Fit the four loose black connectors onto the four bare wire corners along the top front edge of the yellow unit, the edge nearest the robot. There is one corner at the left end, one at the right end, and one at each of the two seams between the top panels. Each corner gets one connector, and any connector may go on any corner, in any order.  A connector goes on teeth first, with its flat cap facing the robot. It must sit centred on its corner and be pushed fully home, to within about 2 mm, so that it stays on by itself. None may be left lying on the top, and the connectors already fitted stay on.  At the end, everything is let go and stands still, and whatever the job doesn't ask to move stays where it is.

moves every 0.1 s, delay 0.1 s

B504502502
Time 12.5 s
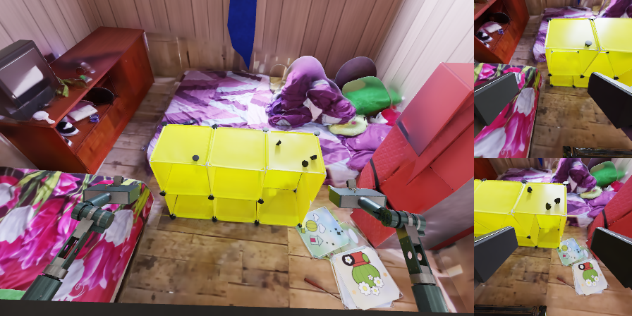C549 R604685373502565576600500498080e606643233 L395688376498567574600503499080e390643237 E500548

R496501500 L496500501 B509504501
R496501501 L496500501 B513506500
R497501501 L497500501 B516508499
L497500501 B517509499
L497500501 B517509499
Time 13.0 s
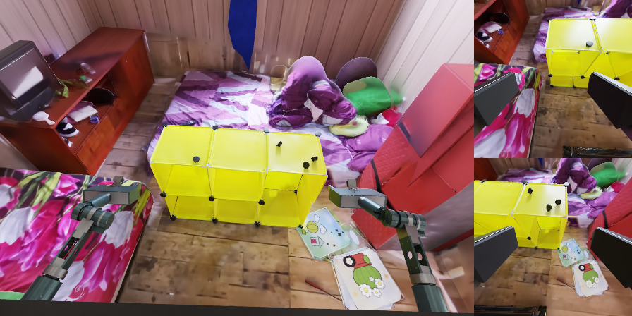C549 R604685374502565576600499498080e606643232 L395688376498567574600503499080e390643236 E500548

B517509500
B517509500
B517509499
B517509499
B517509499
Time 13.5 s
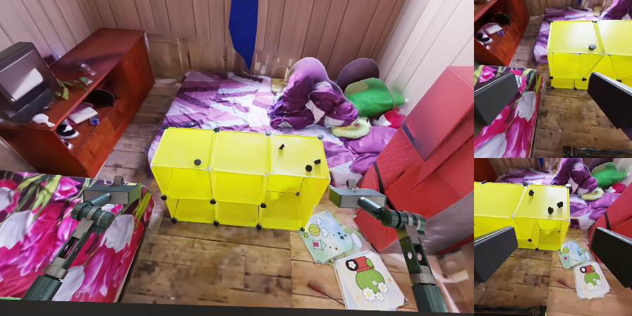C549 R604685373502565576600500498080e606643232 L395688376498567574600503499080e390643236 E500548

B517509499
B518509499
B518509499
B518509500
B517509499
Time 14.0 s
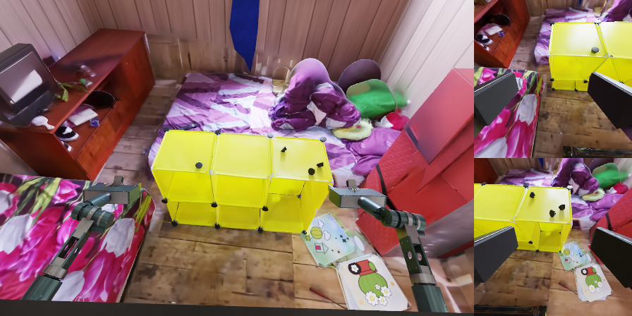C549 R604685373502565576600500498080e606643232 L395688377498567574600503499080e390643236 E500548

B517509499
B517509499
B517509499
B517509499
B517509499
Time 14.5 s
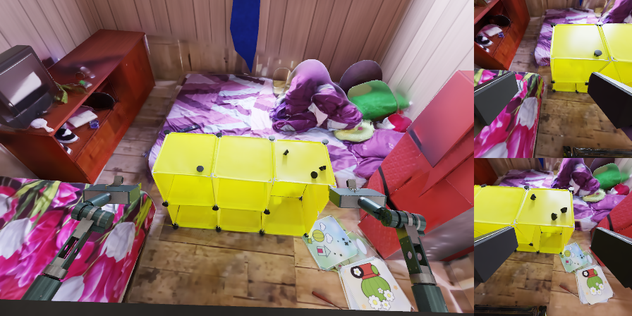C549 R604685373502565576600500498080e606643232 L395688377498567574600503499080e390643236 E500548

B517509499
B517509499
B517509499
B517509499
B517509499
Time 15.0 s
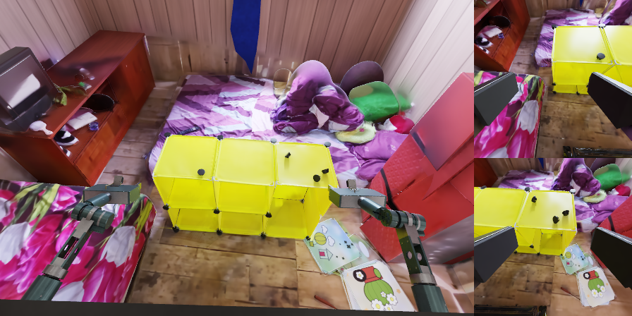C549 R604685373502565576600500498080e606643232 L395688377498567574600503499080e390643236 E500548

B517509499
B517509499
B517509499
B517509499
B517509499
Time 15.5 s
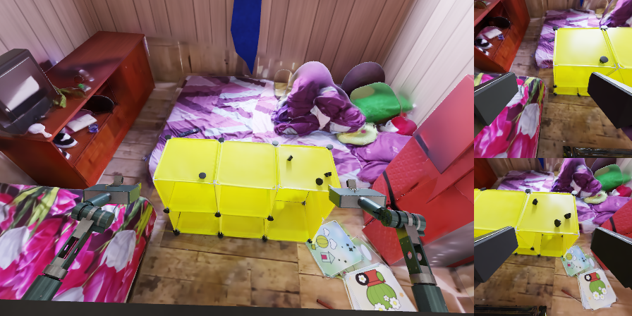C549 R604685373502565576600500498080e606643232 L395688377498567574600503499080e390643236 E500548

B518509500
B518509499
B518509499
B517509499
B517509499
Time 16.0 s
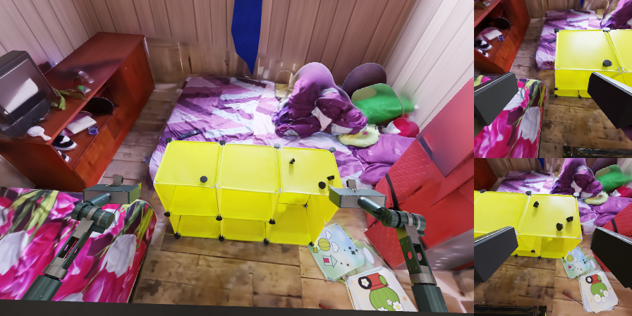C549 R604685373502565576600500498080e606643232 L395688377498567574600503499080e390643236 E500548

B517509499
B517509499
B517509499
B517509499
B517509499
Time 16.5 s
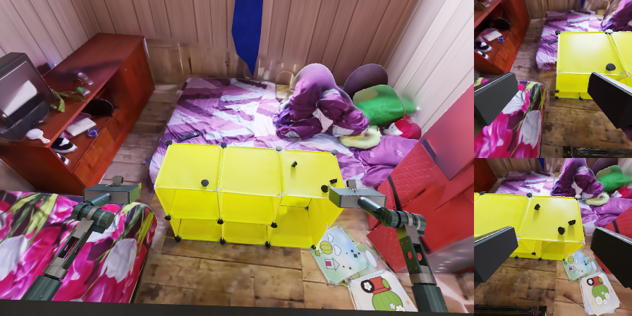C549 R604685373502565576600500498080e606643232 L395688377498567574600503499080e390643236 E500548

B517509499
B517509499
B517509499
B517509499
B517509499
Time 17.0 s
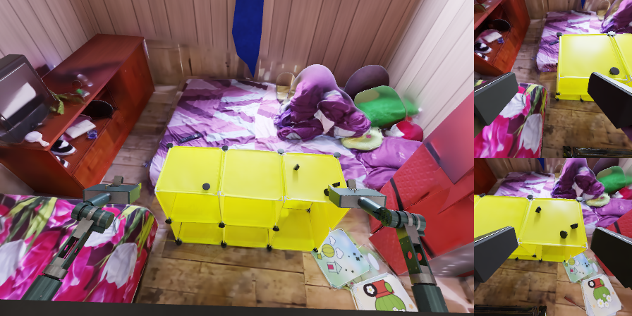C549 R604685373502565576600500498080e606643232 L395688377498567574600503499080e390643236 E500548

B517509499
B517509499
B517509499
B518509499
B518509500
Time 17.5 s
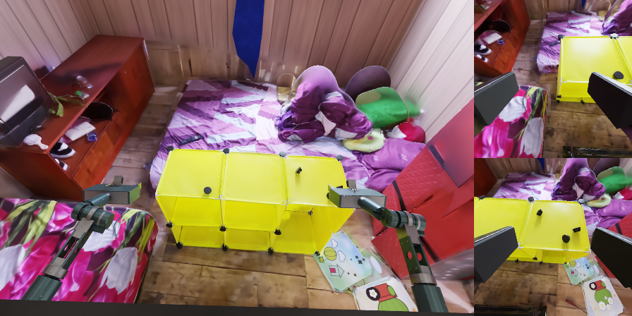C549 R604685373502565576600500498080e606643232 L395688377498567574600503499080e390643236 E500548

B518509499
B517509499
B517509499
B517509499
B517509499
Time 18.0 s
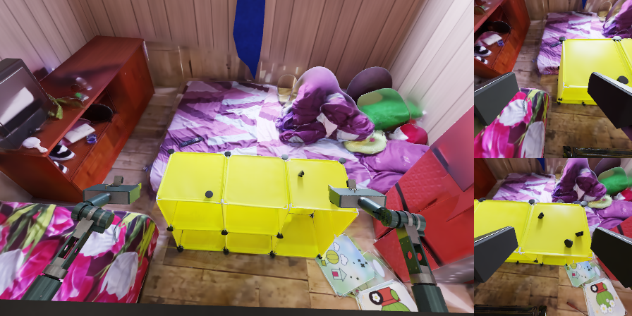C549 R604685373502565576600500498080e606643232 L395688377498567574600503499080e390643236 E500548

B517509499
B517509499
B517509499
B517509499
B517509499
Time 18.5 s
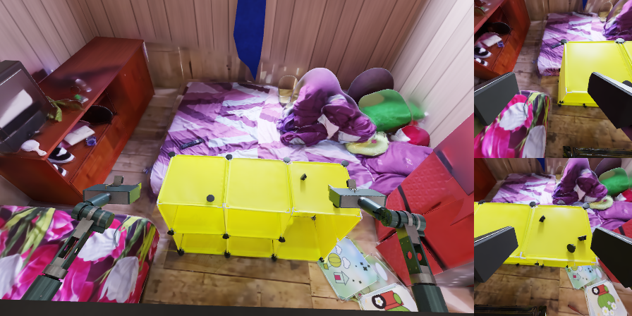C549 R604685373502565576600500498080e606643232 L395688377498567574600503499080e390643236 E500548

B517509499
B517509499
B517509499
B517509499
B518509499
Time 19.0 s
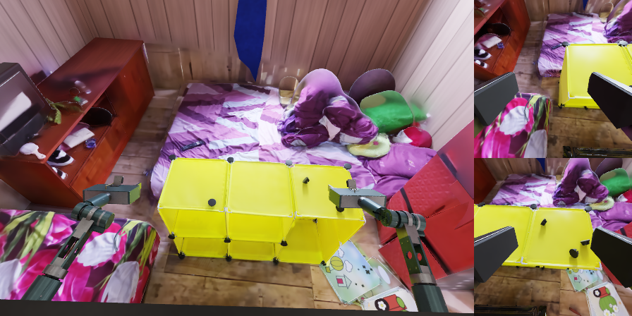C549 R604685373502565576600500498080e606643232 L395688377498567574600503499080e390643236 E500548

B518509499
B518509499
B517509499
B517509499
B517509499
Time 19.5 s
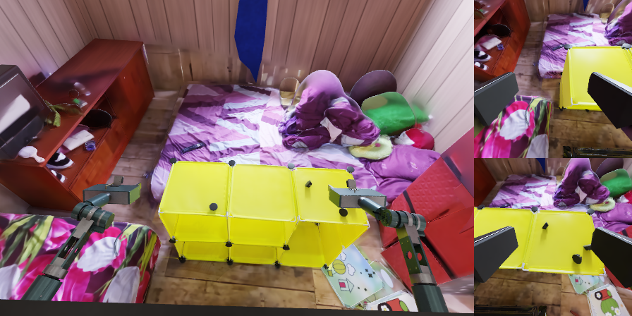C549 R604685373502565576600500498080e606643232 L395688377498567574600503499080e390643236 E500548

B517509499
B517510499
B517510499
B517509499
B517509499
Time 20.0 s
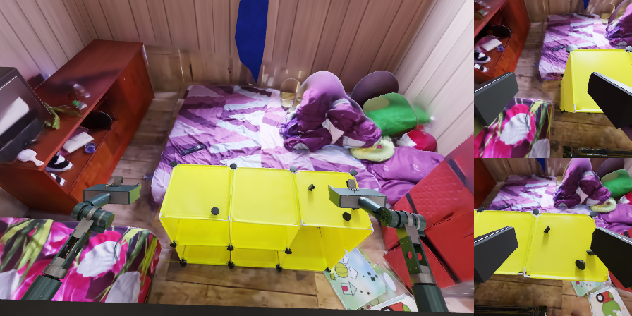C549 R604685373502565576600500498080e606643232 L395688377498567574600503499080e390643236 E500548

B517509500
B517509499
B517509499
B517509499
B517509499
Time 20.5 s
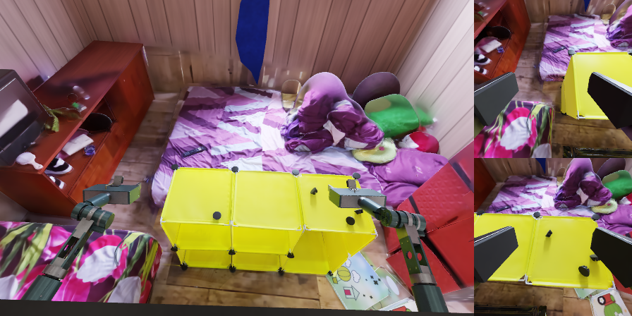C549 R604685373502565576600500498080e606643232 L395688377498567574600503499080e390643236 E500548

B518509499
B518509499
B518509499
B517509499
B517509499
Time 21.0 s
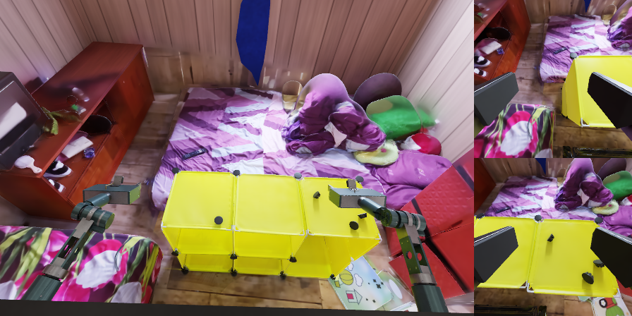C549 R604685373502565576600500498080e606643232 L395688377498567574600503499080e390643236 E500548

B517509499
B517509499
B517509499
B517509499
B517509499
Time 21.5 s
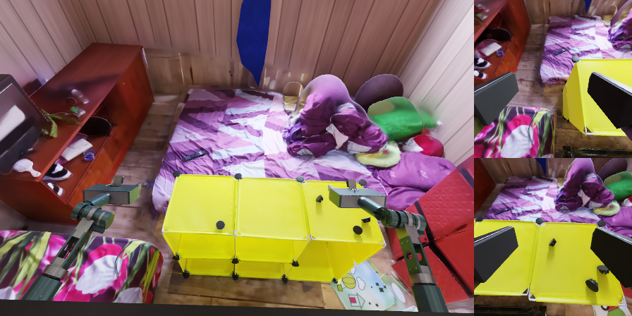C549 R604685373502565576600500498080e606643232 L395688377498567574600503499080e390643236 E500548

B517509500
B517509499
B517509499
B517509499
B517509499
